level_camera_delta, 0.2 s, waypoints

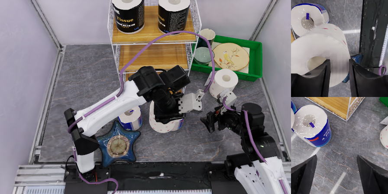R 232 775 354, -53 43 73, 81 0 58, 76. L 51 703 308, 38 93 -4, -5 -2 -100, 29. Camera 956, -3 87 49, 100 3 0

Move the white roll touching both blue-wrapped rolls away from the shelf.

R500500500500500500501 L529504446502493498488
